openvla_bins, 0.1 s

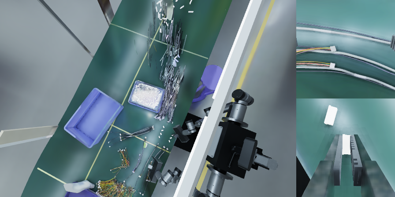R 258 378 1261, -35 36 86, -54 -83 13, 8. L 26 594 1131, -26 5 96, 37 -92 15, 92. Camera 1331, 0 -15 -99

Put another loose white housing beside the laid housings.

128 128 128 128 128 129 59 128 128 128 128 128 128 255
